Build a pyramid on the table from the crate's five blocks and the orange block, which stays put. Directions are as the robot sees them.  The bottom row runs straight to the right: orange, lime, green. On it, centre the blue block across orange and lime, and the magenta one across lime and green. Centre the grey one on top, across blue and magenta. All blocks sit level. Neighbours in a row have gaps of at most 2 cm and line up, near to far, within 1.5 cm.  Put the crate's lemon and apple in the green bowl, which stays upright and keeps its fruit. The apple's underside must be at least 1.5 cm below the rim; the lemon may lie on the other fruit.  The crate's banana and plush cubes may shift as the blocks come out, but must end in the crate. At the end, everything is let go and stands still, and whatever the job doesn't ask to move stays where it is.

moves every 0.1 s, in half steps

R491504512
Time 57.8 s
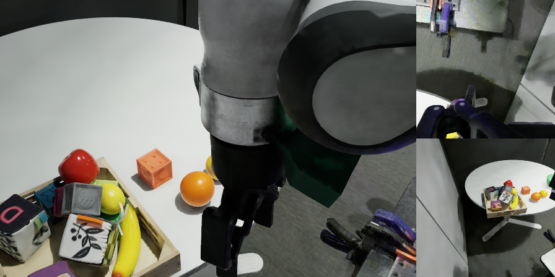C543 R512623334503599485451488414088e624523325

R482508525500502500500
R457520552502506500500
R437528580502510500500
R412538609504514501500
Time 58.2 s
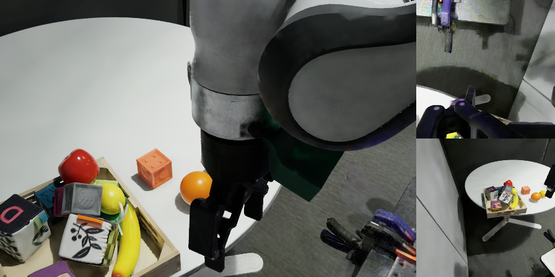C543 R508626340501599486447489416088e618521327

R395546628504516499500
R385552636504520499500
R381556637505522497500
R377558636505526497500
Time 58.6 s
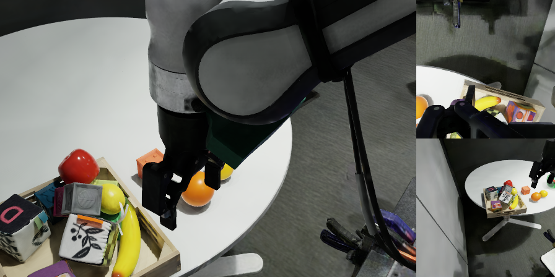C543 R494633359499599489439491421088e600519334

R377558634505528497500
R375558634505530497500
R377558634505532497500
R377560634507532497500
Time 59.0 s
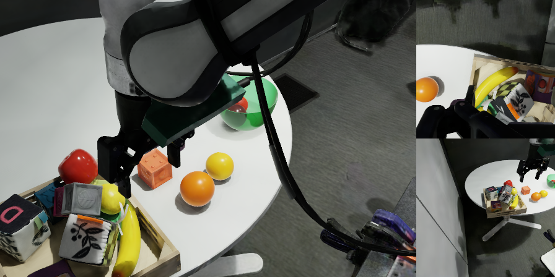C543 R479641378499600492428493431088e581521347

R377560636507532497500
R377562636507532497500
R377564636507532497500
R376568638507530497500
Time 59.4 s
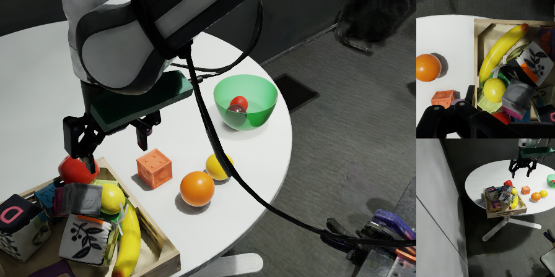C543 R464649397498600495418496443088e564530360

R378570638507530497500
R379574637507528495500
R381576635505526495500
R392576621506520493500
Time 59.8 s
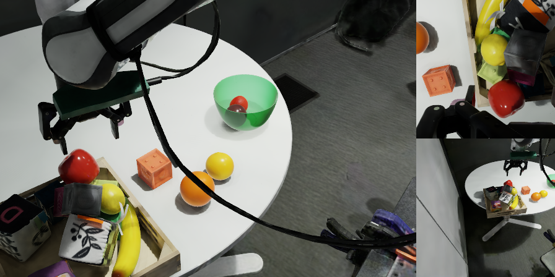C543 R449659416497600498411496454088e550544370

R401576611506516493500
R424566581504510493500
R444558559503506495500
R463534535503504495500
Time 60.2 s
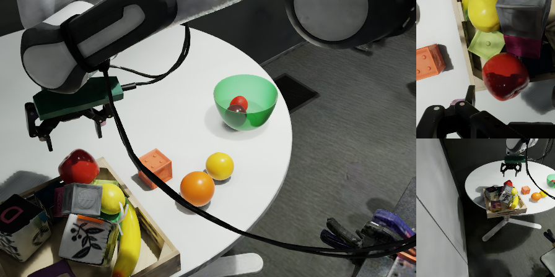C543 R439670428498600499409497459088e540560377

R479514520503502495500
R489500512503502495500
R496492507503502495500
R501492506503502495500
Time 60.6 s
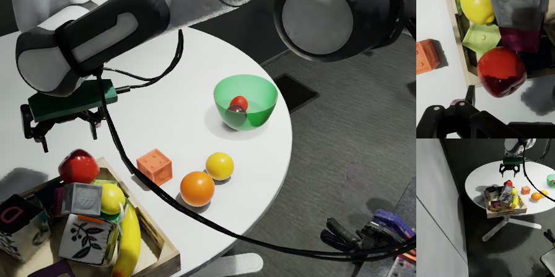C543 R436671429497600499409497459088e538564378

R503494507503502495500
R503498505
hold
R502504502
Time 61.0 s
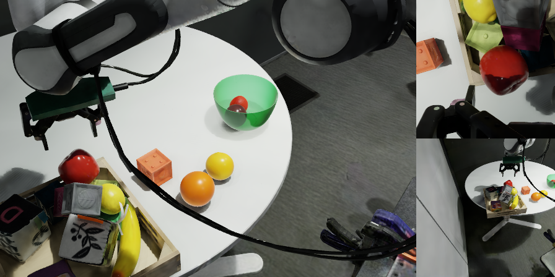C543 R437671429499600500409500460088e538564377

hold
hold
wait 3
R491516504
R482536508
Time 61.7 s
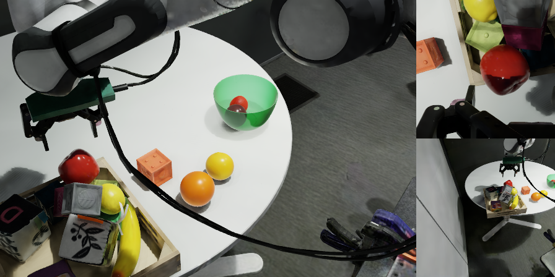C543 R436672430500600500408500460088e537565378

R484570507
R489598504
R493602503
R489594504
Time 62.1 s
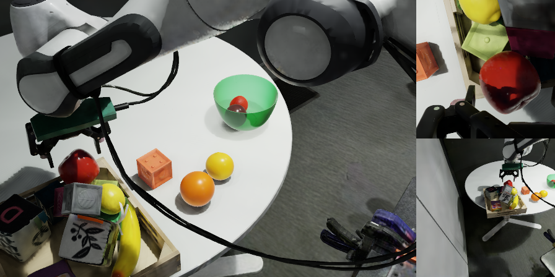C543 R437684429502600499408501460088e535572379

R488568506
R491548504503498505500
R495524503503500505500
R500510500503500505500
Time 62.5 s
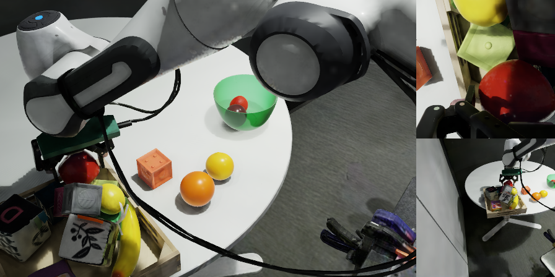C543 R438692429502600499409502460088e533577379

R498502502503500507500
R498500500503500505500
hold
hold
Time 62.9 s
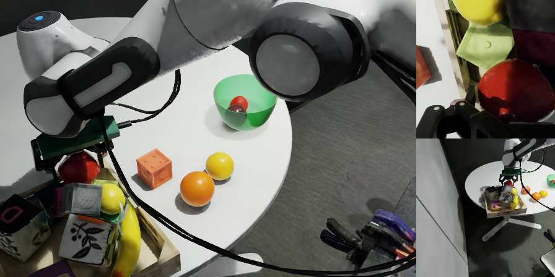C543 R437692429502600499409501460088e533577379

R502496500503500505460
R502492500503500505460
R504490499501500504460
R505490497502500502460
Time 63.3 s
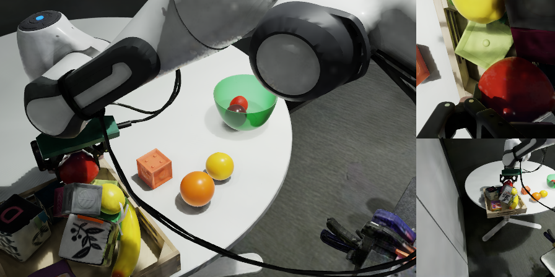C543 R437692429501600500409501460074e533577379

R505494497502500502460
R505492497502500502460
R505492497502500502460
R505492497
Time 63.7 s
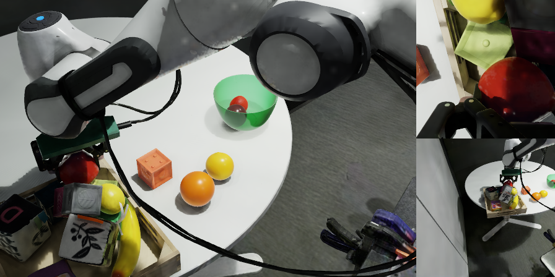C543 R437692429501600500409500459074e533576379

R507492497
R507494497
R505494497
R502496498
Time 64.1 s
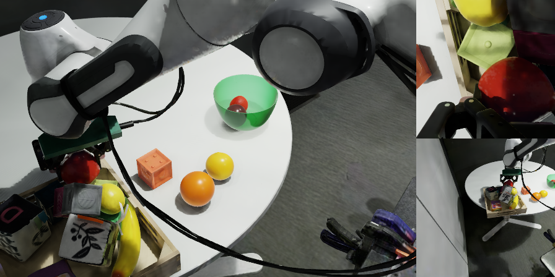C543 R437691429500600500409500459074e534574379

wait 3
R498504502
R498504502
R498502502
R498502502
R496502501
R496502501
R500486498
R503468497
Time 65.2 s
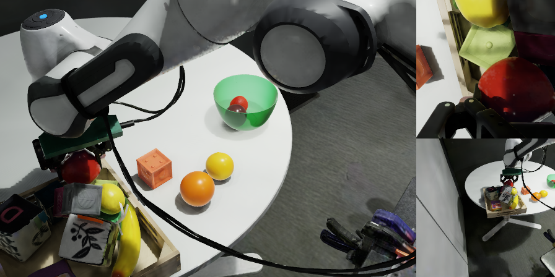C543 R438690429500600501409500460074e534573379

R518430510500494500490
R534398522498490500490
R573386547498478498490
R610388566495468497490
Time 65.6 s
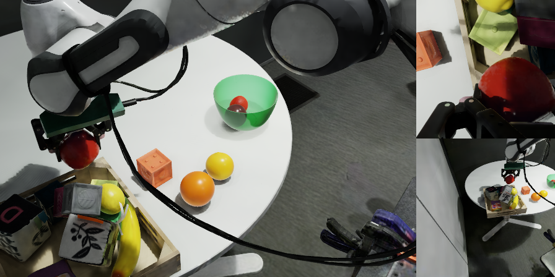C543 R438681433498600503410499457074e537568379

R646410580495460495490
R664432580493454494490
R670452572493450494490
R664466564493446496490
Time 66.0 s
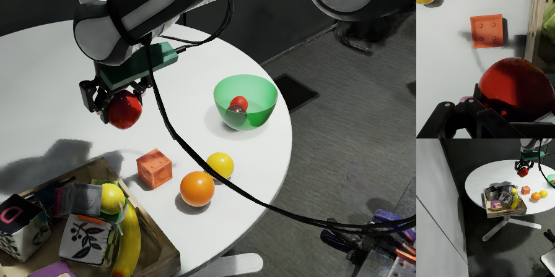C543 R462669451500600502421502439074e549555384

R657476560494444499490
R650482563496442501490
R647488564496442501490
R645492568497442503490
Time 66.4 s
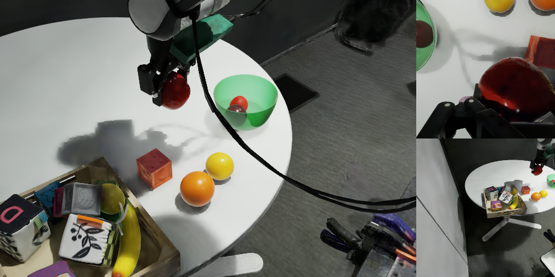C543 R485668464502600500439501421074e560548388

R642496571497442503490
R641500573497444503490
R641508575499448504490
R638514577499450504490
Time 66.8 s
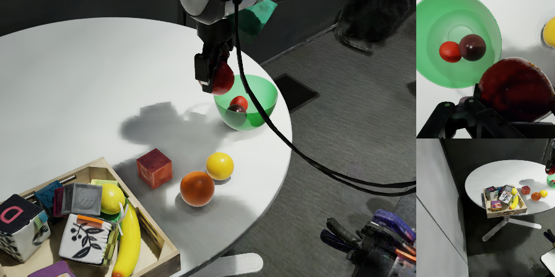C543 R505669476502600500458500409074e568546392

R627522572499456504490
R614530567500462502490
R577536550499472504490
R545542535501480504490
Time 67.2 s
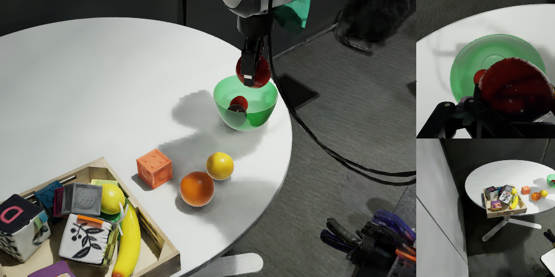C543 R528673487502600499474500403074e576547397

R512534519501486504490
R494520509501490504490
R487508505500492502490
R488500508500492502490
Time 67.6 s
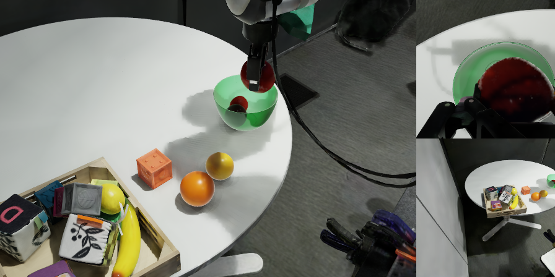C543 R529677488501600499476500403074e576549399

R490498508502492502490
R492498508502494502490
R492498508
R496500509
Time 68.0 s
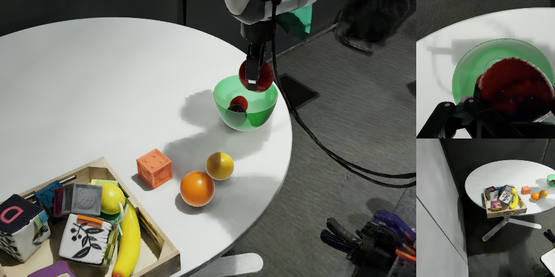C543 R528676488501600500478500402074e577549399

R498500508
R499502506
R500504502
R498504500
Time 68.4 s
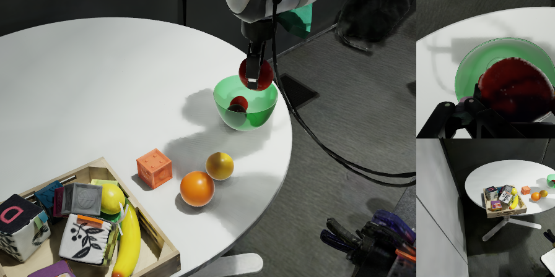C543 R528676489500600500479500402074e577549399

hold
hold
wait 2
R496512509
R494528517
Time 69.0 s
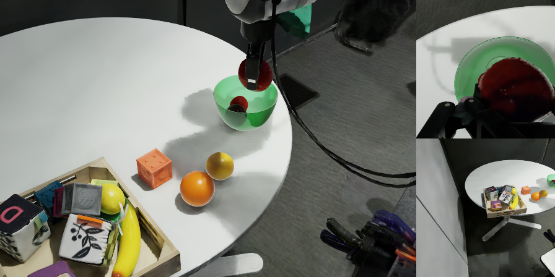C543 R528677489500600500479500402074e577550400

R494546517
R495560515
R498560510
R499552506
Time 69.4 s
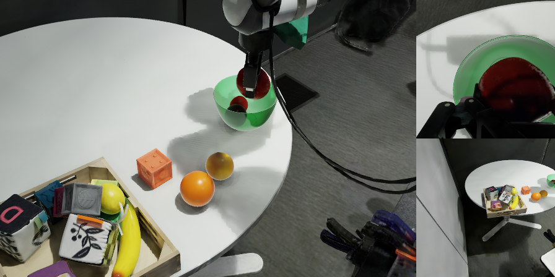C543 R527685490500600500479500402074e576554403

R501536504
R503524503
R505512497
R508506492
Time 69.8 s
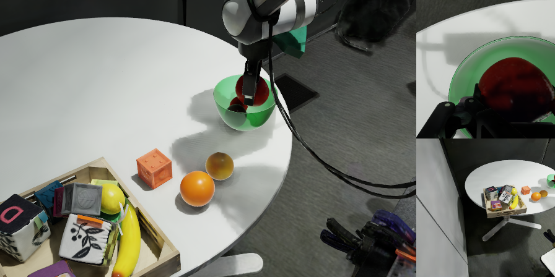C543 R527689490499600499479499402074e575557405

R508502492
R510500492
R510500492
R510500492
R510500492500500498514
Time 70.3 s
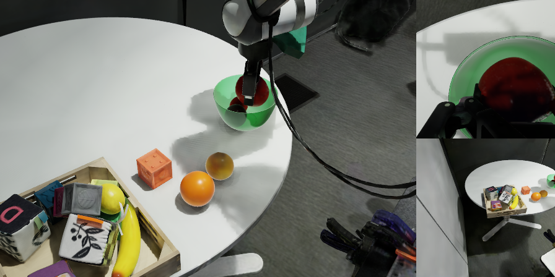C543 R527689490499600500479499402074e575557405

R510500492500500498510
R508500492500500498510
R506498493
R503496495
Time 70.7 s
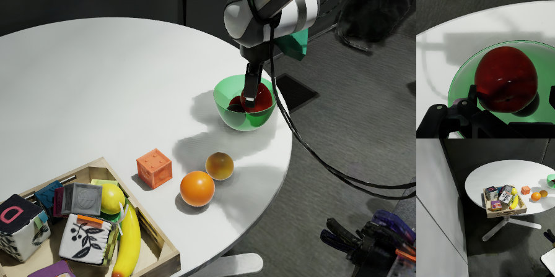C543 R528690490500600500479500402084e575557405

R501494494
R501492496
R501494496
R500496498
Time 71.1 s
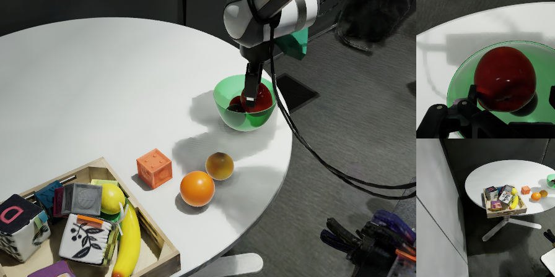C543 R528689490500600500479500402084e575556404

hold
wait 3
R501484496
R504466491
R499432487
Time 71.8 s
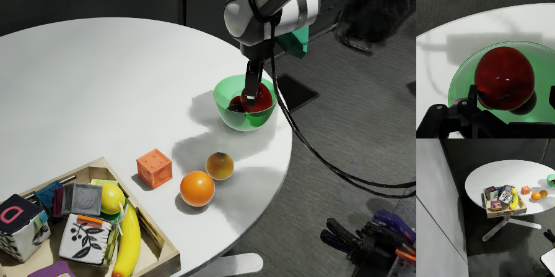C543 R528687490500600501479501402084e575554403

R496404483
R466392453496494499500
R435392424494488501500
R402412388492480500500
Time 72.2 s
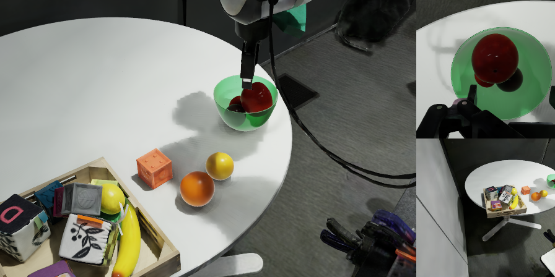C543 R523673486500600502483502401084e576547397

R387432366492474500500
R381452356492470500500
R385466355492468500500
R389476358492466498493
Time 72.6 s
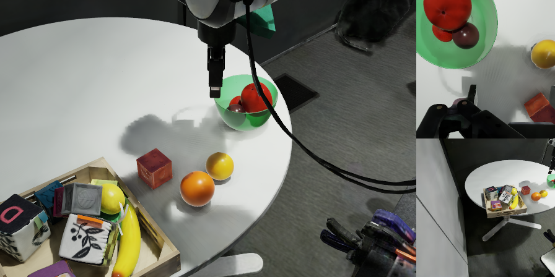C543 R503665466499600500500500400083e572540388

R392482363492464498493
R393486367493462496494
R394490369493458496500
R392496373495458497500
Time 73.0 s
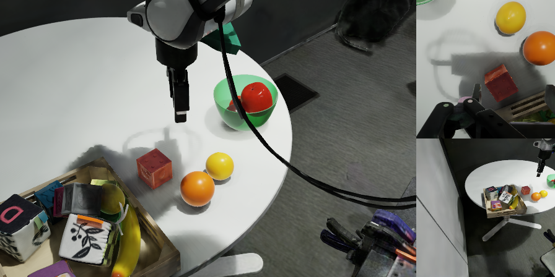C543 R485664444499600497519497402076e567539382

R391500375495458497500
R389508376495462497500
R384516379495464497500
R385528392497470497500
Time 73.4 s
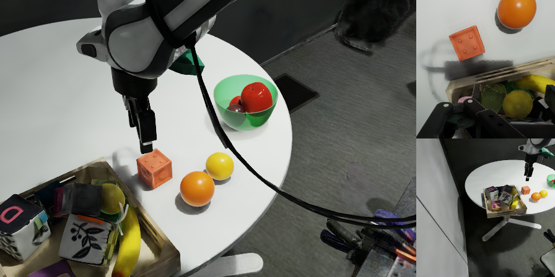C543 R469664423500600496537496407076e561540378

R386538404497474497500
R412546435497484497500
R433548462497494497500
R459536491
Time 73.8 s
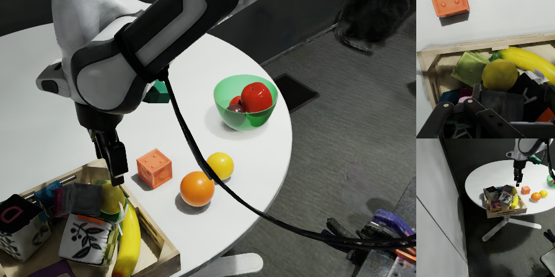C543 R458670410501600495547495412076e554544376

R473522508
R480510516
R482504516
R484502515
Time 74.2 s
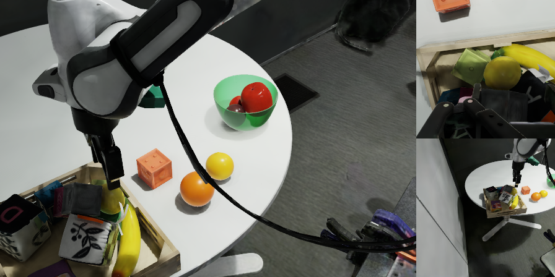C543 R456671410501600495546495411076e552546377

R487504511
R492504506
R496504501
hold
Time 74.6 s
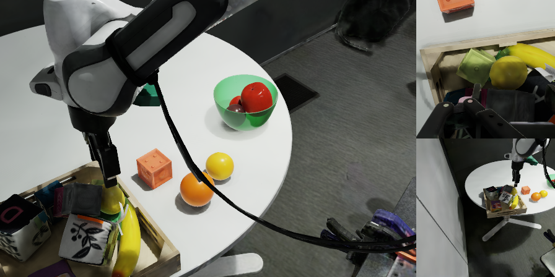C543 R455672412502600495545495411076e551548379

R499498496
R501496496
R503496497
R502498498
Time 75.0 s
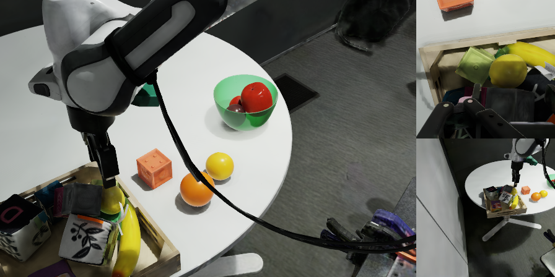C543 R454672411502600494545494411076e551548379

R504498499
R504498499
R504498499
R504498499
R504498499
R496514501500496500500
R489530504500494500500
R490560500498492500500
R488586497498488500500
